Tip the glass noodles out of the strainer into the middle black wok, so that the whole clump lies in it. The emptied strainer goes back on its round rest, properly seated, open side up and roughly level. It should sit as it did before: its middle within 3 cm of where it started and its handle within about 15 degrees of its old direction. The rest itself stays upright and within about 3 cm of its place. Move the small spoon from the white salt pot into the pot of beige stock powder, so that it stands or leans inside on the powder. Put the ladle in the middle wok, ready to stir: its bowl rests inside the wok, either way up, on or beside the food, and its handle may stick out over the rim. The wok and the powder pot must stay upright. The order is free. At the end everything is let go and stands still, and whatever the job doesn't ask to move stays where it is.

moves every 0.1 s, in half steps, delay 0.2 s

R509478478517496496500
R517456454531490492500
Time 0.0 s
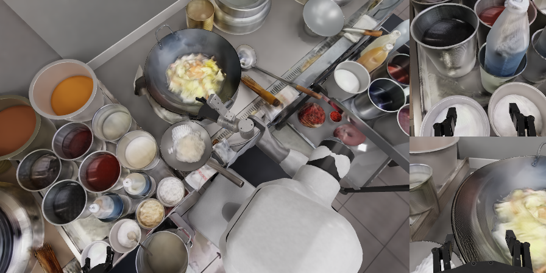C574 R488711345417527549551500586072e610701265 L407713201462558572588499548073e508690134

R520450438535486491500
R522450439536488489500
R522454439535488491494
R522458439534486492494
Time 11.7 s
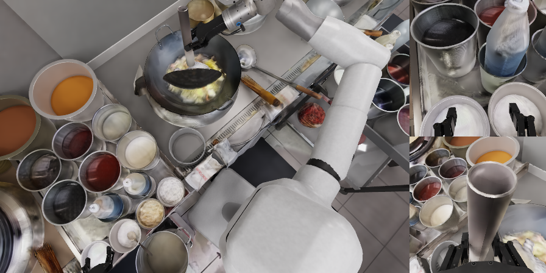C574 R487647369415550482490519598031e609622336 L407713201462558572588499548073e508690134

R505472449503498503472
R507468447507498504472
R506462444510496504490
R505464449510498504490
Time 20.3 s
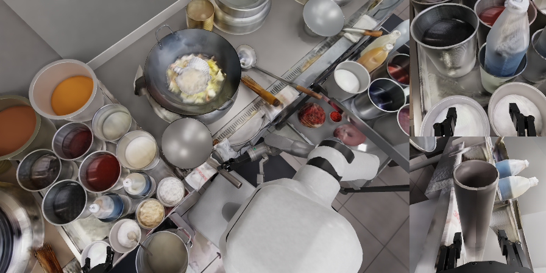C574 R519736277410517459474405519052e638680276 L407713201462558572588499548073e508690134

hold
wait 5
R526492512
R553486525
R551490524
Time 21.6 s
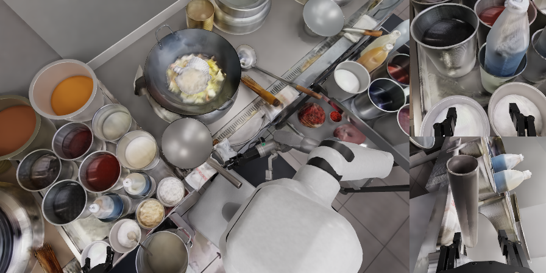C574 R528731283408517465473406523052e644672276 L407713201462558572588499548073e508690134

R503458532490532484500
R503458532490532484500
R508460536491532486500
R513466543491530486500
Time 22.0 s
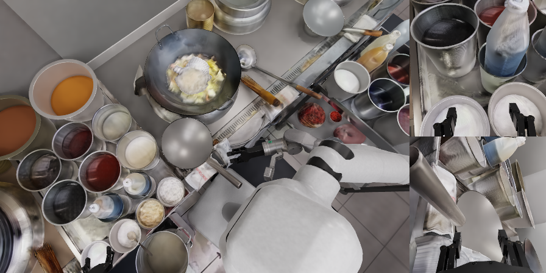C574 R529724290405527484469412536052e649661270 L407713201462558572588499548073e508690134

R517472550488530487500
R522476557489530488500
R529484560489526491500e497488455
R532490563488524492500e493500454
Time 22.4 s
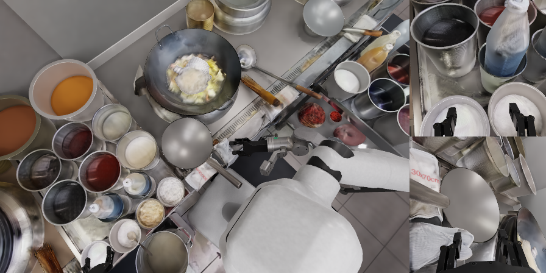C574 R532717300407536503471419551052e652652263 L407713201462558572588499548073e508690134

R522494548494518495500
R523496547495516496500
R531500556490518496500
R532504557491516495500e490520475
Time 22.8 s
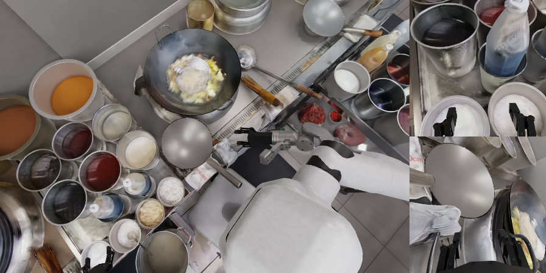C574 R537715311410541514476424561052e651651257 L407713201462558572588499548073e508690134

R535506557493514496500e486530474
R534502567494518500500
R538508568494518498500
R524506542496510499500
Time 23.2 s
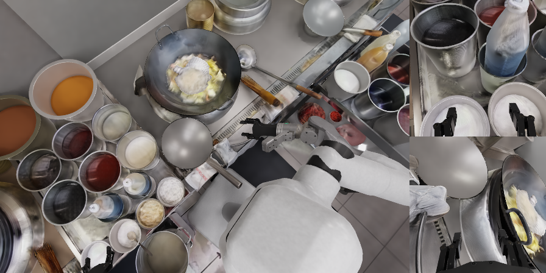C574 R543716322413544522482430569052e650654254 L407713201462558572588499548073e508690134

R524504542496510499500e491524498
R531506556493514499500e490530499
R539506571493518499500
R526504547496510499500
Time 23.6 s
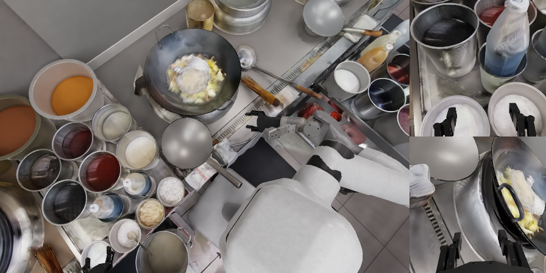C574 R548718330415546526486433573052e650656255 L407713201462558572588499548073e508690134

R524504545496510499500
R531506556493514499500
R538508566491516498500e496520520
R525504544496510499500e497516513
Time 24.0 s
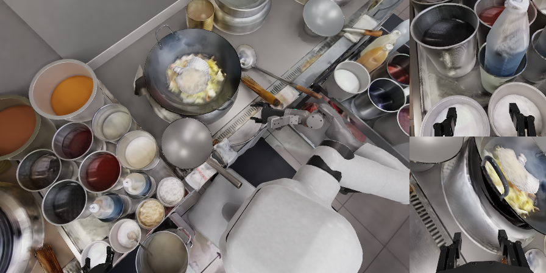C574 R556719343419548533494438578052e649659258 L407713201462558572588499548073e508690134

R523502547497510500500
R532506557492514501500
R537506567491516498500
R524504545496510499500
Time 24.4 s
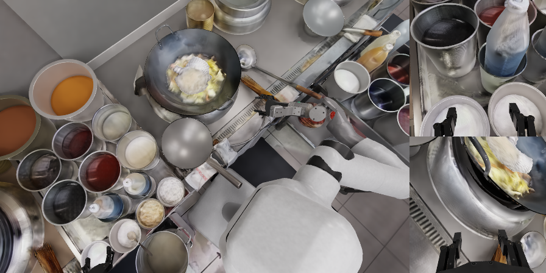C574 R562721353422551537501443582052e649661261 L407713201462558572588499548073e508690134

R523502544496510499500
R532506555493514499500
R537504567493516499500
R524504545494510500500
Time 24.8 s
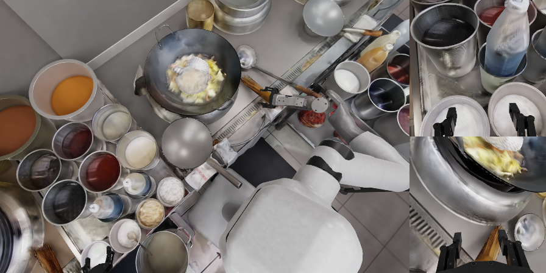C574 R568723363427554541508447585052e649662267 L407713201462558572588499548073e508690134

R524502545494510500500
R533506556493514499500
R537506567493516499500
R521502543494510500500
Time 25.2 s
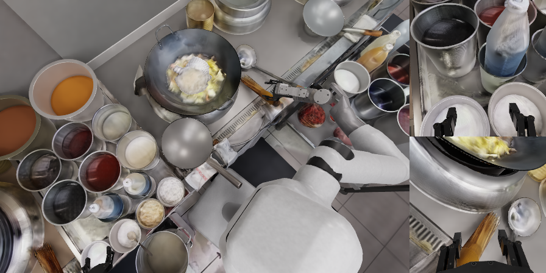C574 R573724372430557544515452586052e648663271 L407713201462558572588499548073e508690134

R521504543494512500500
R532512555490518499500
R534512559490518499500
R532516557489518498500
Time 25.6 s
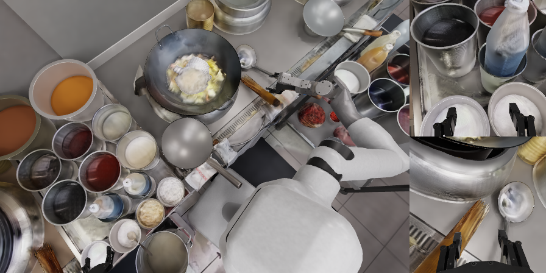C574 R580726383436560548525457587052e647664278 L407713201462558572588499548073e508690134

R534524559486522498500
R524518548490520499500
R523520547490520499500
R524524545487522499500
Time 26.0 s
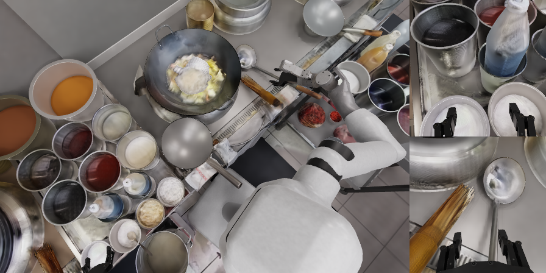C574 R587730395445566551537464586052e645666286 L407713201462558572588499548073e508690134

R521520543489520501500
R510510525494510500500
R507508522496508499500
R510512522494510500500
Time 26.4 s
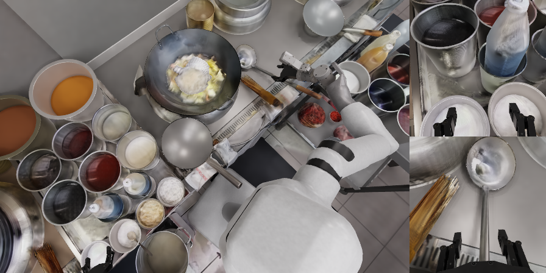C574 R592735402452570552548471583052e643667292 L407713201462558572588499548073e508690134

R510510522496510502500
R510508519496508502500
R507504517497506500500
R504504514497506500500
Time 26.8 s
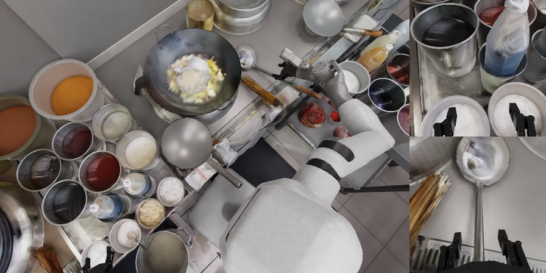C574 R595737406456573553553474580052e641668296 L407713201462558572588499548073e508690134

R504506514497506500500
R504504514497506500500
R505504512497506500500
R502500507
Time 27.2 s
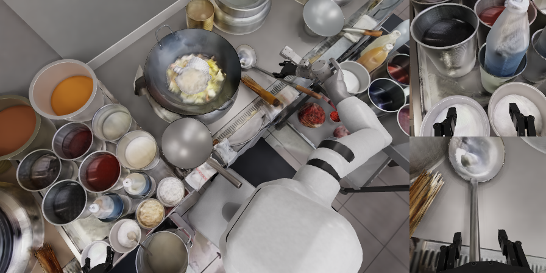C574 R596739409458574553557476579052e640668298 L407713201462558572588499548073e508690134

R499498504
R497498503
R497498503
hold
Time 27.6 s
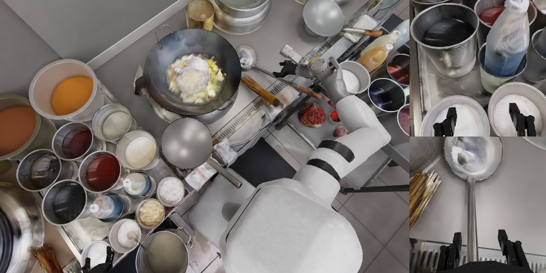C574 R596739410459575553558477578052e639668299 L407713201462558572588499548073e508690134

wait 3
R493528508
R485556514
R486548509
R484544512500502500494
R485552517500502500494
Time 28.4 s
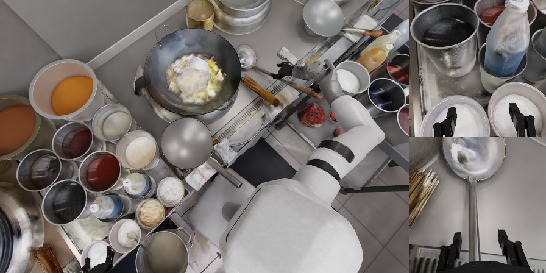C574 R595746411459575553558477578052e636671302 L407713201462558572588499548073e508690134

R484552512499502502490
R488546511500502500493
R491534508
R493524505
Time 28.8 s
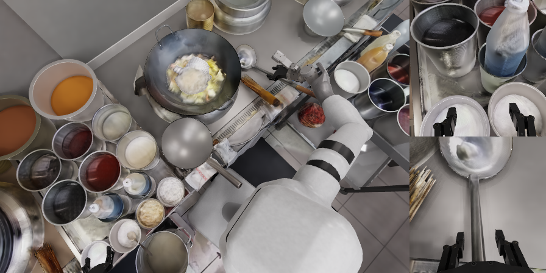C574 R592755414460575554559476577043e631675305 L407713201462558572588499548073e508690134

R496512502499500502460
R497506500499500502460
R498502499500500500474
R498502499500500500481
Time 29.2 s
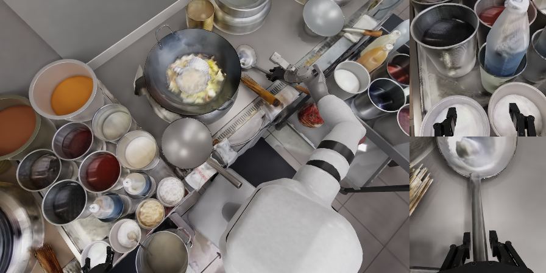C574 R591759416460575554560476577027e627677307 L407713201462558572588499548073e508690134

R498502499500498500481
R500502497500498500481
R500480497
R500460497
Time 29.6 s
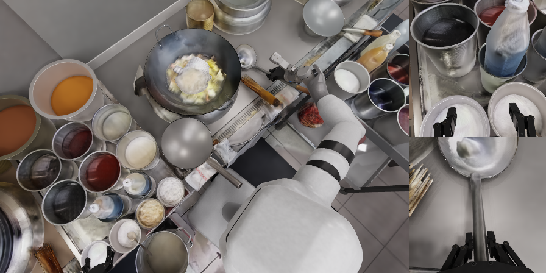C574 R591759416460574554559477577021e628676307 L407713201462558572588499548073e508690134

R499426504
R496402507
R496394507
R499394504
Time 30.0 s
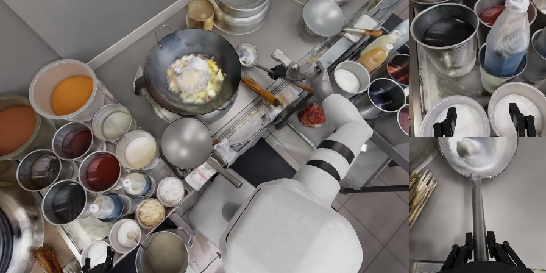C574 R592751415460575553560478577021e632673305 L407713201462558572588499548073e508690134

R499394504
R498392506
R498434506
R498474506
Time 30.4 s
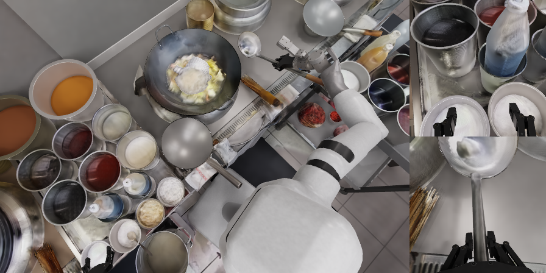C574 R592730415460575553560478577021e638667303 L407713201462558572588499548073e508690134

R499496502
R497494503
R497494503
R497494503
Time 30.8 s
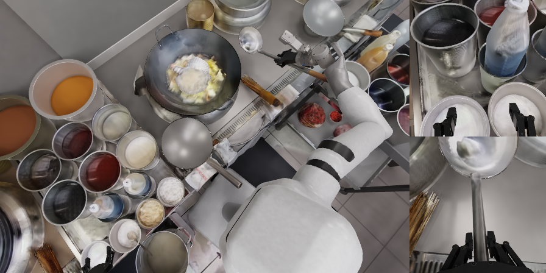C574 R592725415460575553559477577021e639664303 L407713201462558572588499548073e508690134

R499496502
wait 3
R477458499500498500490
R454418497500494500490
R438398501503492500490
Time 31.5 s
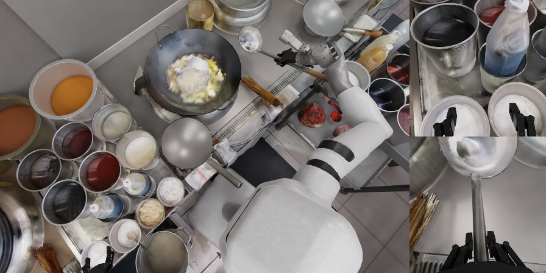C574 R591724415460575553559477577021e639664304 L407713201462558572588499548073e508690134

R440408498503492500490
R436440497500490500490
R433466500500490500490
R440480498500492500490
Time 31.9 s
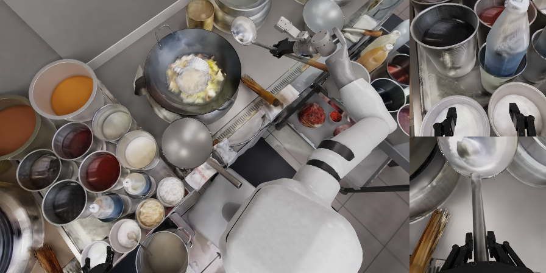C574 R579706414457575551555477580021e639659307 L407713201462558572588499548073e508690134

R438490498501492498490
R432500499501492498490
R425502498500492500490
R455500500
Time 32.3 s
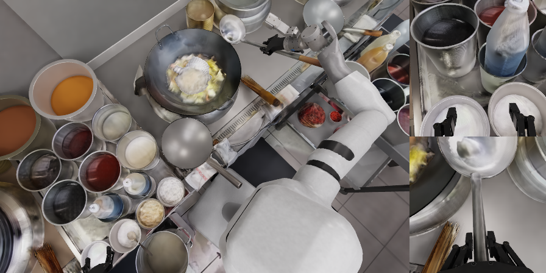C574 R566703414454575548550477583021e636656312 L407713201462558572588499548073e508690134

R456498501501494498490
R441502501500492497490
R426500499501490498490
R458498503
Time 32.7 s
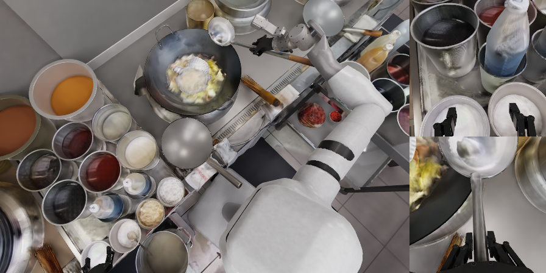C574 R554704413452575545546477586021e633654318 L407713201462558572588499548073e508690134

R458500503500494500490
R442502502500492500490
R431498503501492498490e463480536
R459496507e474504520
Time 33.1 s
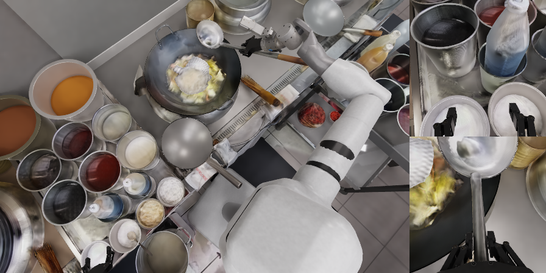C574 R542704412449575542541478589021e629649324 L407713201462558572588499548073e508690134

R449494506502494501490
R438504504502492501490
R423508496500492503490
R433520500502494504490
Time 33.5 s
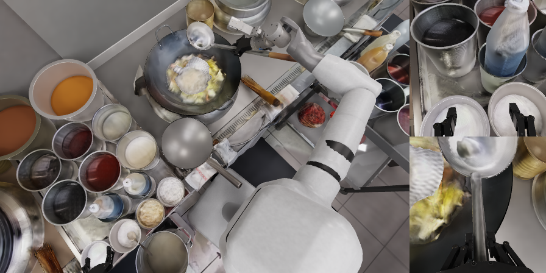C574 R532706413449576540536476590021e622649328 L407713201462558572588499548073e508690134

R442538499502494504490
R453546499
R469528499
R479524500500498503490
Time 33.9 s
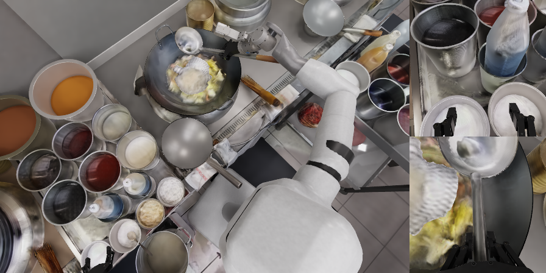C574 R521710412446575538532476592021e614658331 L407713201462558572588499548073e508690134

R483528504
R486532501
R486524501
R489516501502498501490
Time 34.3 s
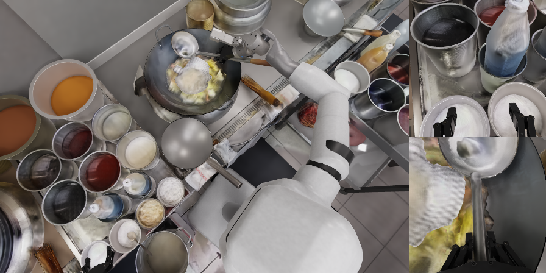C574 R516718412445575537531477592021e610662331 L407713201462558572588499548073e508690134

R494514500
R499514502
R498518499
R498520499500500503490
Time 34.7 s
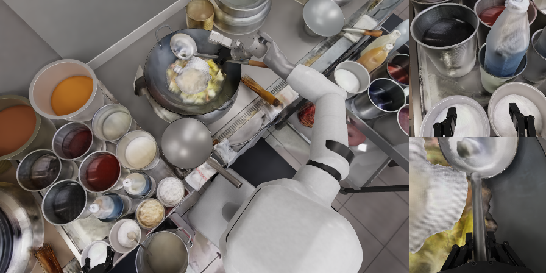C574 R514721412444574537530476592021e608664331 L407713201462558572588499548073e508690134

R500520500
R502514501
R500506500
hold
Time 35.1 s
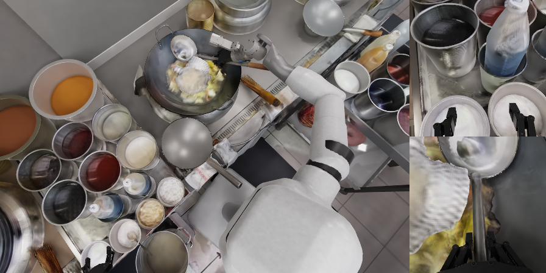C574 R514724412443573537530477592021e608665330 L407713201462558572588499548073e508690134

hold
hold
hold
hold
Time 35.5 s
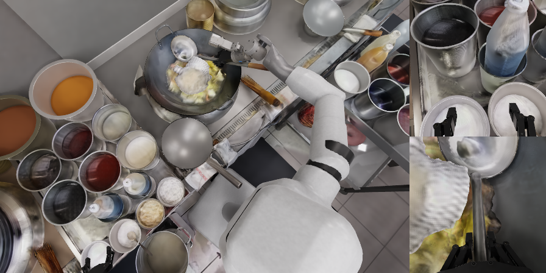C574 R515724412443573537530477592021e608666330 L407713201462558572588499548073e508690134

R497498500500500500517
R497498500500500500517
R499500502500500500513
R501506498
R501506498
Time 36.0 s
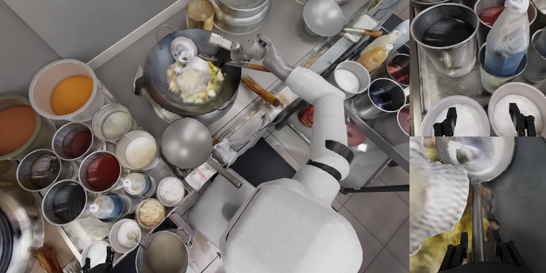C574 R514723412443573537530477592035e608666330 L407713201462558572588499548073e508690134

R501504498
R503504500
R505472497
R511442494
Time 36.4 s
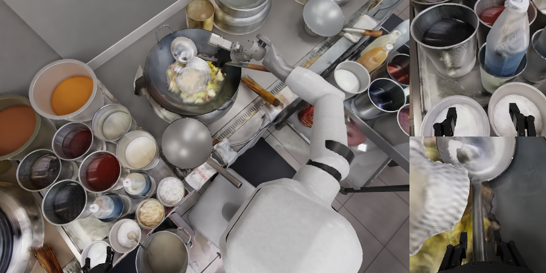C574 R514724412443573537530477592036e608665330 L407713201462558572588499548073e508690134

R519414490503500500507
R526408486501500498507
R529400483501500498512
R531396480500500500509
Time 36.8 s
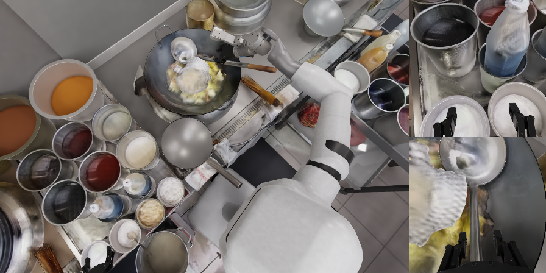C574 R517712410443573537531477592040e613660330 L407713201462558572588499548073e508690134

R521438489501498498505
R508482497
R501504496
hold
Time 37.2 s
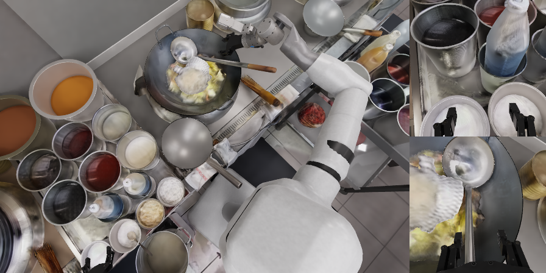C574 R521696408443573538531476592050e619651330 L407713201462558572588499548073e508690134

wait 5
L524502497506488505500
L546504493512474513500
L562508490517470515493
L562506490515472513493
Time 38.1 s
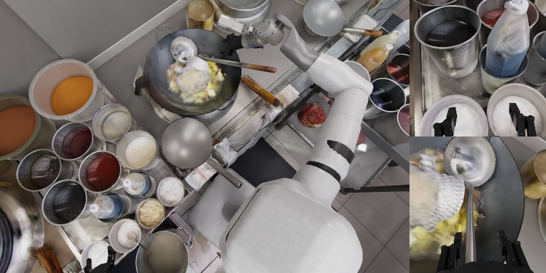C574 R521696407444574537530476592050e619651330 L409713201455555571585501553073e515692137

L566506489512472513492
L572506488514472515500
L549506495510482506500e589456520
L548510494507486504489e574442501
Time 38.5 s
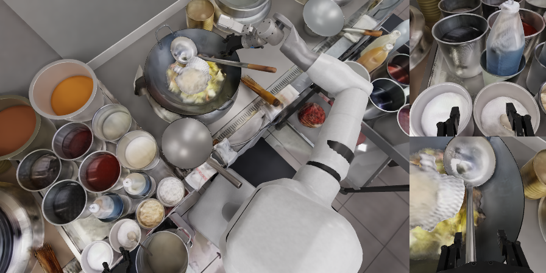C574 R521696407444574537530476592050e619651330 L422714199435541564571504570064e543693150

L565510493506486508489
L567514490509484505494
L567512490507484504488e561394461
L575514491507486504489e548384449
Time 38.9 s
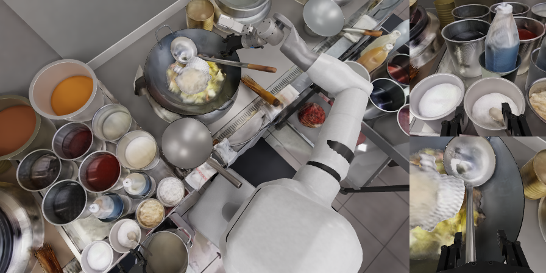C574 R521696407444574537530476592050e619651330 L432714197425532558562503578053e561681155

L575518494506488502493
L551518497503492500500
L538520496504494498494e506458478
L534518495503496500494e497464470
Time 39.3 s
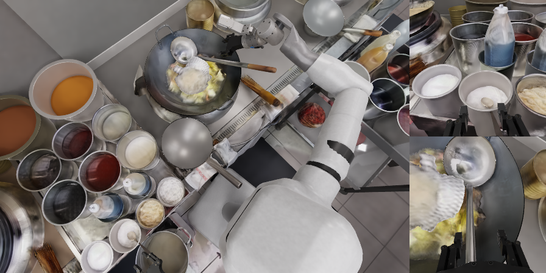C574 R521696407444574537530476592050e619651330 L444715195418525551553502584042e571663150

L535524496
L527518497500498500500
L521514497e490480472
L517512496e480476459
